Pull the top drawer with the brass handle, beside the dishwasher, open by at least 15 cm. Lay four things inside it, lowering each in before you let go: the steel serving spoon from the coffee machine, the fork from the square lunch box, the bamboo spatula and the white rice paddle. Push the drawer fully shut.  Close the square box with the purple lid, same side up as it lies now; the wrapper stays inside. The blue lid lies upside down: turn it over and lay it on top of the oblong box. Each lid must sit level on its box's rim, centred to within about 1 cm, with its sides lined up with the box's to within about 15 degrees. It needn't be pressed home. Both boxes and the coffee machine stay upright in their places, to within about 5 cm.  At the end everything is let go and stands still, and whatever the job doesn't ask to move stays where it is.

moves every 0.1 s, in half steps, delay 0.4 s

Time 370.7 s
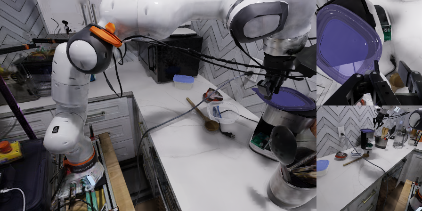C535 R594573364532594515420535452036e455533367

R511490499506504499500
R509488504506502499500
R507486505505502497500
R507486505505502497500
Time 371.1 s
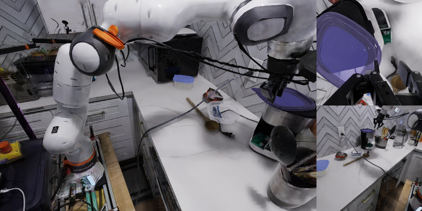C535 R595575361532594515418535455036e457535367

R505486506505502497500
R505488504
R504494503
hold
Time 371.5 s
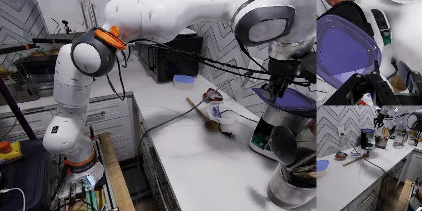C535 R596575361532594515418535456036e458535366

hold
hold
hold
hold
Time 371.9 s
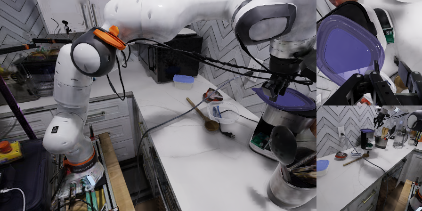C535 R596573361533593517418537457036e458535366

hold
hold
R509520513500508500500
R519540528501516502500
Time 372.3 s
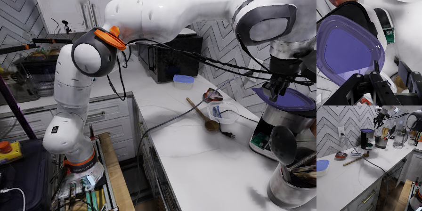C535 R597573361533593517418537457036e458535366

R527556529500516500500
R531566524499512498500
R526560511498508496500
R521548500498504496500
R512528496497504495500
R504512495
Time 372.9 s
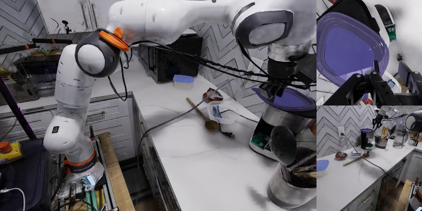C535 R598578365532593517415536462036e459536368

R501504497499502494464
R499502498498500496464
R499502498498500496468
R497502499498500496478
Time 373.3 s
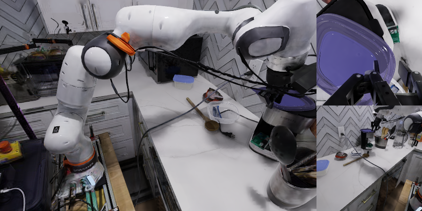C535 R601585366532593516414536464036e462538369

R497502499498500496484
R495502498499500498484
R493500499499500498485
R493500499
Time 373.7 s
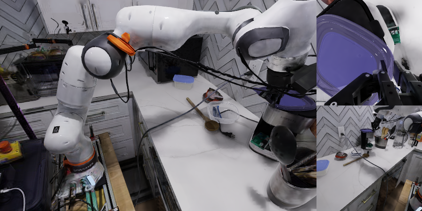C535 R602585366533593515414536464016e462538369

R493500499
R496500500
hold
R497484499
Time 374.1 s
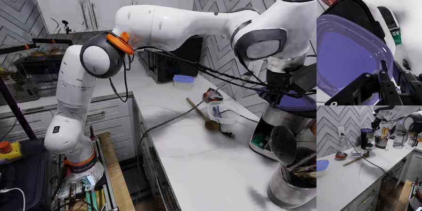C535 R602585366535593515414538465015e461537369

R494468497
R475456495
R454448495
R455460496
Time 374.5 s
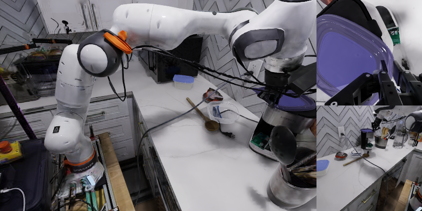C535 R601585366535593515414538464015e459536369

R463476499
R476492501501500506490
R485502501501500506490
R492506502501500506490
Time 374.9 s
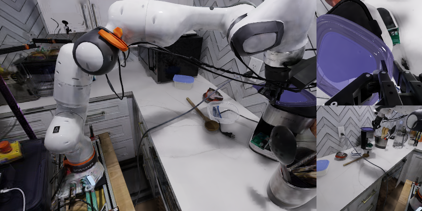C535 R598578365537592514415539464015e456534368

R492504502
R496500502
hold
R502496499
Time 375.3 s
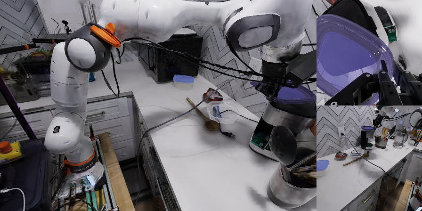C535 R596577365536592515415539464015e453532368

R504494498
R505494497
R505496497
R505498497
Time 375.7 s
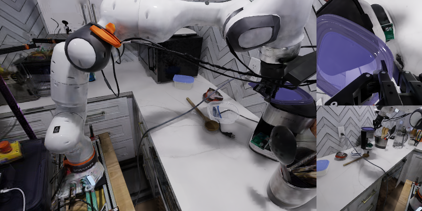C535 R594578366534593515415537464015e453532368

R505502497
R505504497
R505504497
R505504497
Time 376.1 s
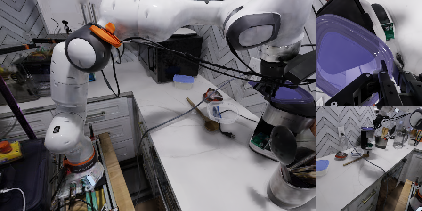C535 R594577366534593515415537464015e454532368

R504502500
hold
hold
hold
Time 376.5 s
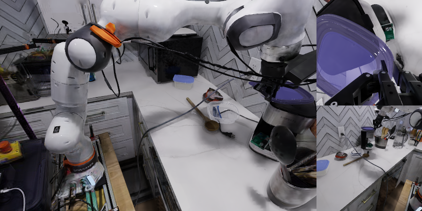C535 R595577365534593515414537464015e454532368

hold
hold
hold
hold
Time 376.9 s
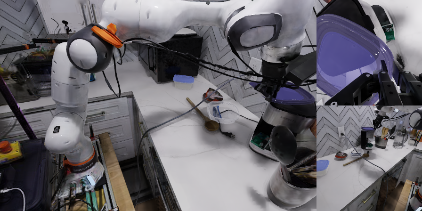C535 R595577365534593514414537464015e453532368

R475500522500502500490
R453502540501506502490
R431504559501508502490
R436502550500506500490
R428502552499506498490
R421506553498508496490
R412510560498510496490
R428510547498506496490
R423508552498506496490
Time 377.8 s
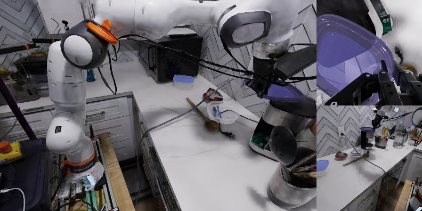C535 R589577373532594514412535467015e448529369

R421508551498508496490
R414510556498510496490
R429510546497506495490
R429516549499506494490
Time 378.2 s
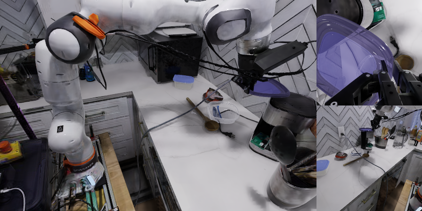C535 R581577380532594512411534471015e440525369

R427526550499508494490
R423532556497508495490
R432554556497508495490
R446572551499508494490
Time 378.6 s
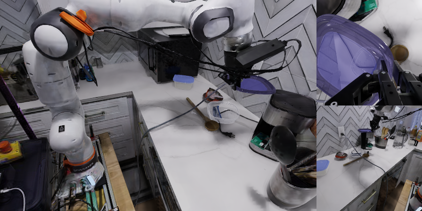C535 R572578388532594511409533475015e432522368

R459586542499508494490
R475596529499506494490
R486598521497504495490
R495598516497504495490
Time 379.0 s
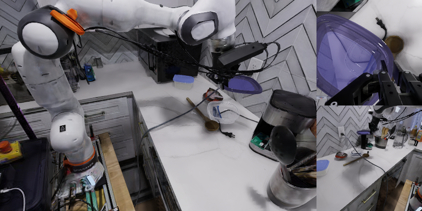C535 R565582395531594509408533479015e426521368

R499572512497502495490
R505574513497502495490
R508576516499502494490
R509588518499502494490
